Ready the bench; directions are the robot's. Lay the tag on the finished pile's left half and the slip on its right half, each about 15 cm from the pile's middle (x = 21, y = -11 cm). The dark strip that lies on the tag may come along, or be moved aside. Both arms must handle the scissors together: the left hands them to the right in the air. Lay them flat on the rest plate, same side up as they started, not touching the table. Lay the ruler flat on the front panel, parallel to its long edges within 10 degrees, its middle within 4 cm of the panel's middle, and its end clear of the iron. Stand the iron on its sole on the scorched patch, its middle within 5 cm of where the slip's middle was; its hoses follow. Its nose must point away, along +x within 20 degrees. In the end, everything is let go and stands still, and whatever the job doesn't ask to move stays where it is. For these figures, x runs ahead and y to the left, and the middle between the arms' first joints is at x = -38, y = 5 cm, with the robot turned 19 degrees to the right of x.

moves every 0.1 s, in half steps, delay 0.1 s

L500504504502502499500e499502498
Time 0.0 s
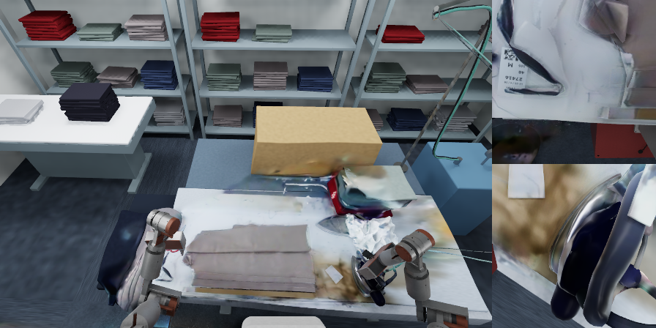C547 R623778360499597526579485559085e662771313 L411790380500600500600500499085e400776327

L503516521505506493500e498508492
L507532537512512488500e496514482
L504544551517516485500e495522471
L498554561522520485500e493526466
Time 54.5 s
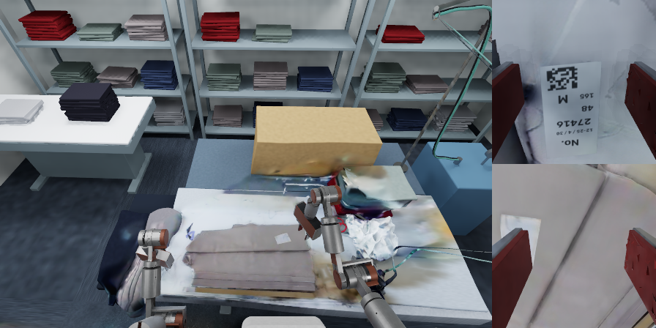C547 R565788402500600500545500411048e589758339 L391821370499600501596501474050e407790308

L491504477e502508486
L499502494
hold
hold
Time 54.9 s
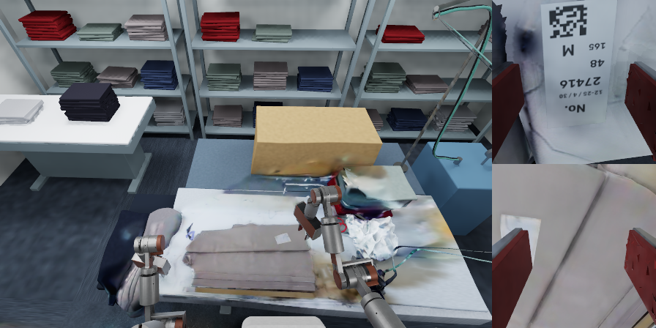C547 R565788402500600500545500411048e589758339 L390821368499600501597501474050e408792304

hold
L501502502
hold
L503504501
L503504501
L503504501498498501500
L501504502
L501504502
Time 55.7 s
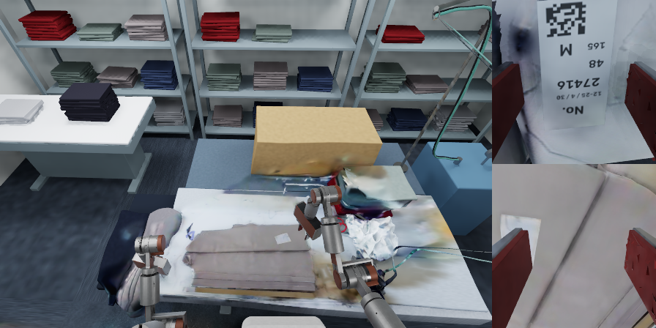C547 R565788402500600500545500411048e589758339 L390822368499600500597501475050e408792304

L501506502
L500506500
L500504500e513502498
L500504500e513502500
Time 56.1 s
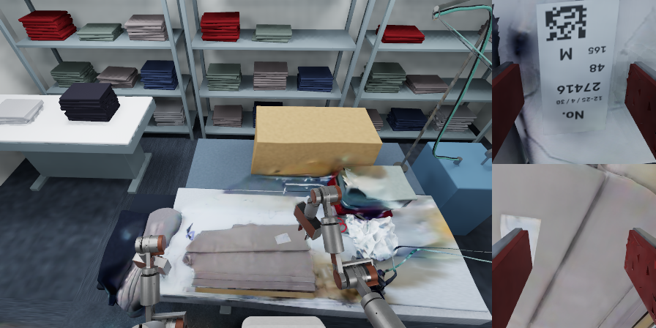C547 R565788402500600500545500411048e589758339 L390823368499600500597501475050e408792304

L501506502
L501506502
L500506500
L500506500
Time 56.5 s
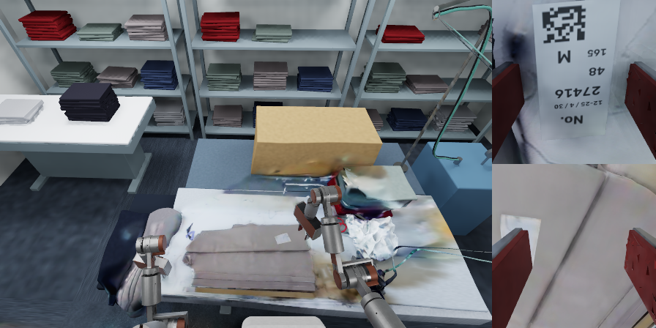C547 R565788402500600500545500411048e589758339 L390824368499600500597501475050e410792303

L500506500
L500506500
L501504502
L501504502
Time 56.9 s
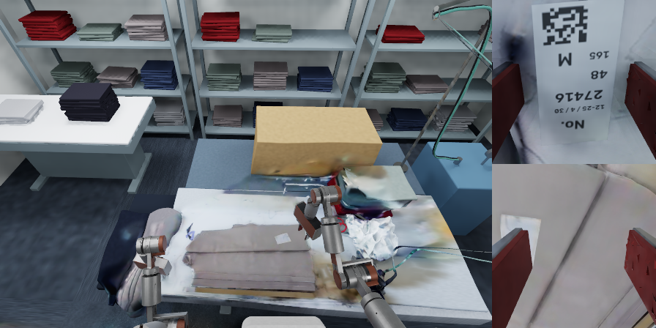C547 R565788402500600500545500411048e589758339 L390825368499600500597501475050e410792303

L500506500
L500500500
L500500500
L499502498
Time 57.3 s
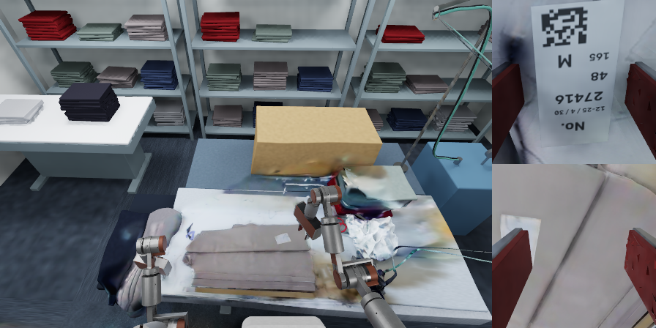C547 R565788402500600500545500411048e589758339 L390825368499600500597501475050e410792303

L502498499
L502496499
hold
L501502502
hold
L500502500500500500476
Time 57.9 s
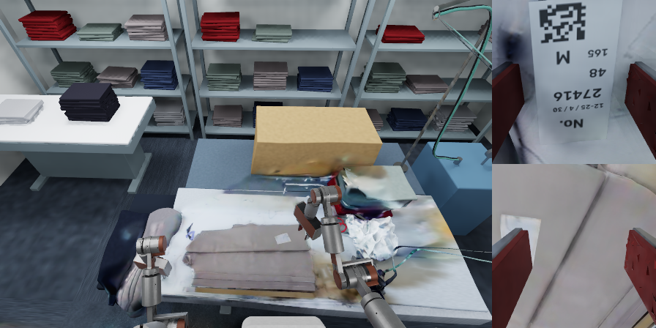C547 R565788402500600500545500411048e589758339 L390825368499600500597501475050e410792303

L500500500500500500476
L501500502500500500491
L498500501500500500491
L500500500500500500491
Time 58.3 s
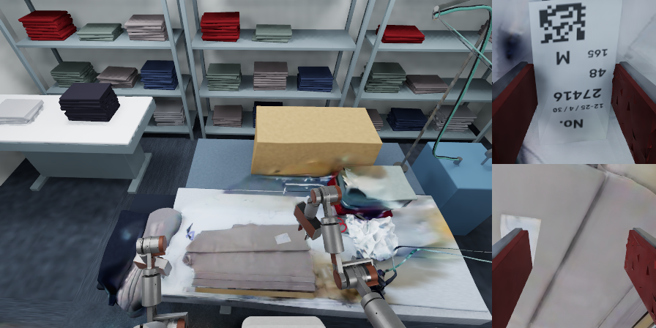C547 R565788402500600500545500411048e589758339 L390825368499600500597501475036e410792304

L500486500
L500472500
L512446507
L526424512
L542418518
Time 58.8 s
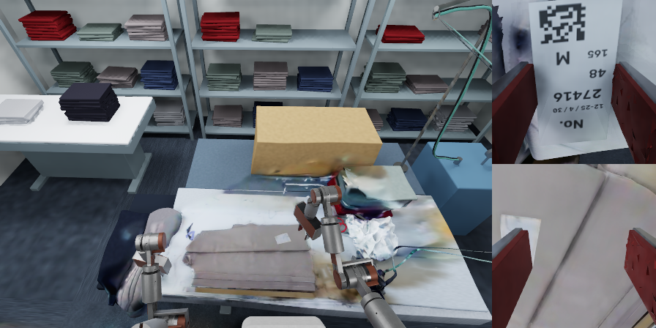C547 R565788402500600500545500411048e589758339 L392814369499600499597501475036e411789309

L551416522
L531452514
L507488505
hold
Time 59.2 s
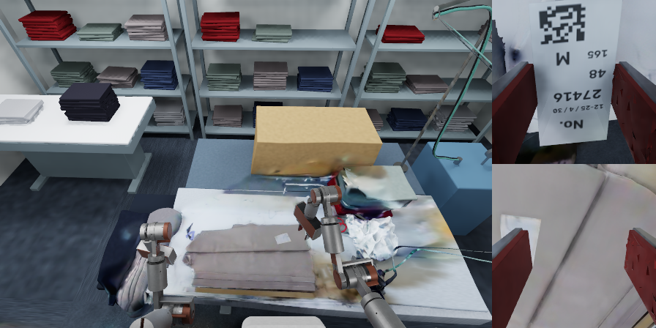C547 R565788402500600500545500411048e589758339 L399803372499600500597501474036e415784317

hold
L506502508e502498504
L526504532e506492513
L554504561502500499490e512482525
L581506581503500496490e517474536
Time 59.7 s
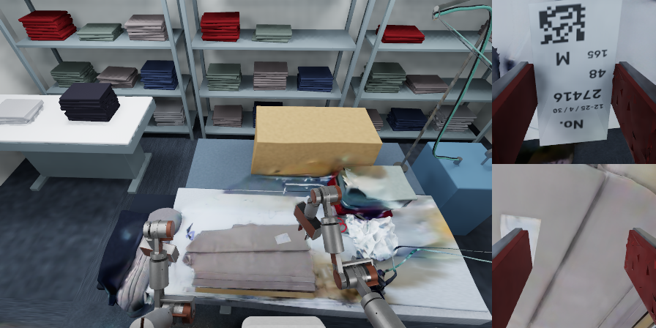C547 R565788402500600500545500411048e589758339 L405805379499600500597501476036e416782320

L605508594503498496490e521466543
L622510597501496497490e526458550
L633512594501496497490e530452552
L639514582501492497490e531448552
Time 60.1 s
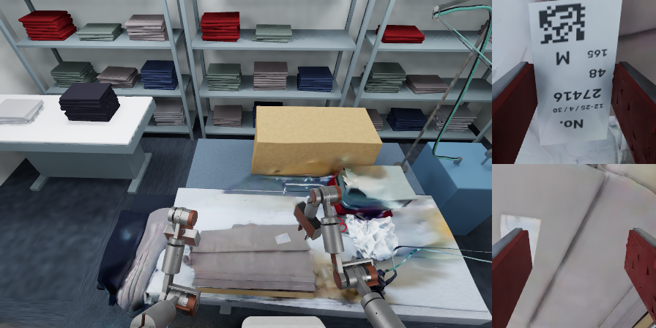C547 R565788402500600500545500411048e589758339 L431808399501600501598499480036e422774330

L634516567500488500490e530446550
L623516554498486501490e529444546
L607518542498486501490e529446542
L585516530499486503490e526452532
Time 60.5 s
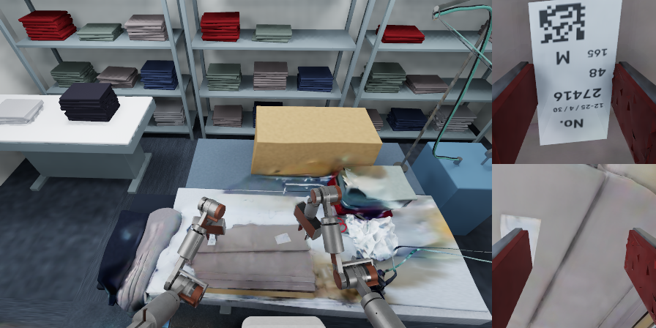C547 R565788402500600500545500411048e589758339 L458812411501600500600499492036e428763339

L563516521500484504490e521460525
L543512515499488503490e516470519
L521506508501494502490e510482511
L508500503e504494503
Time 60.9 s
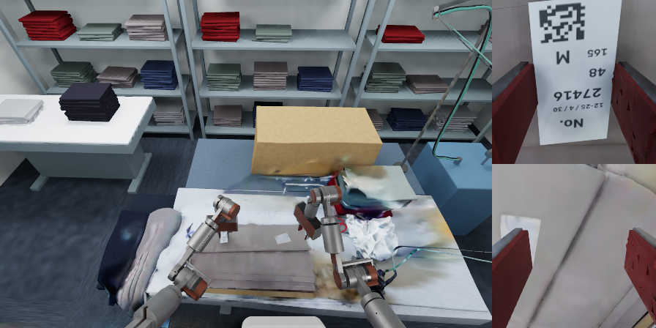C547 R565788402500600500545500411048e589758339 L467815415499600500600501501036e431756344

hold
hold
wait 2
L501512502
L501524502
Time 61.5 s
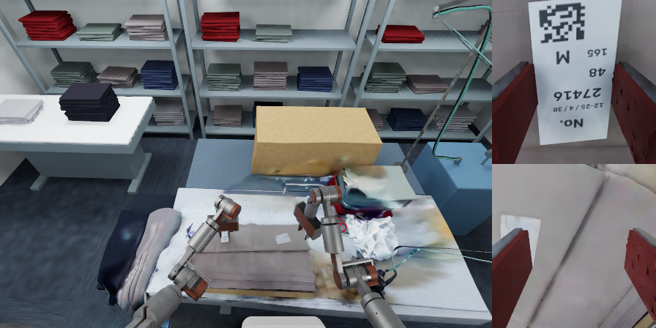C547 R565788402500600500545500411048e589758339 L468815415499600501600501501036e431756344

L500526500497500499490
L500526500e482494509
L500520500e477494509
L496512500
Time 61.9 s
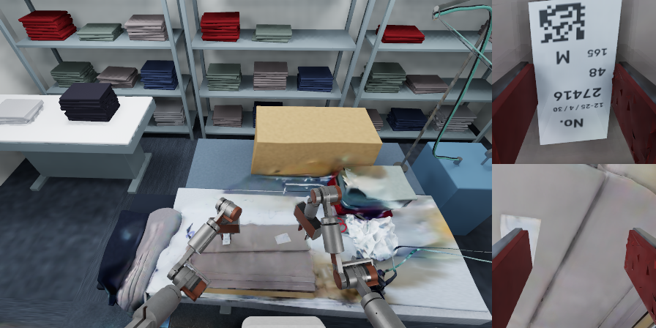C547 R565788402500600500545500411047e589758339 L469821415500600499600500501036e430756344

L497506499500500500514
L500502500500500500511
hold
hold
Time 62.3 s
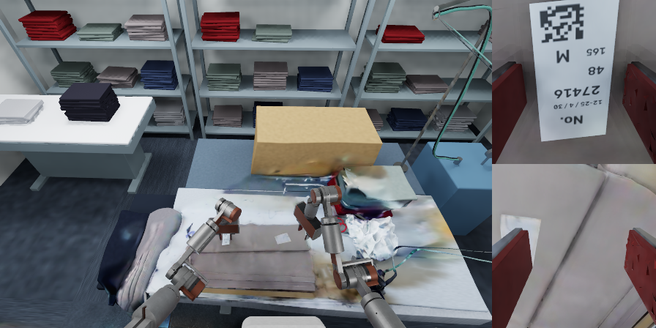C547 R565788402500600500545500411047e589758339 L469821415500600499600500501048e429756345

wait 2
L497476495
L493450490
L482438476
L472432460e451510499
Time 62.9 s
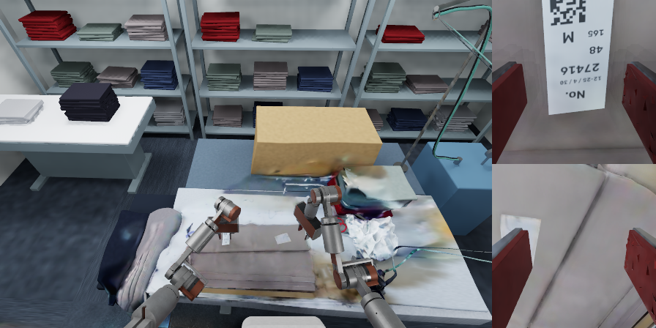C547 R565788402500600500545500411047e589758339 L467812412500600500600500500048e426756345

L471444463e452506501
L475454470
L488478484
L498496496
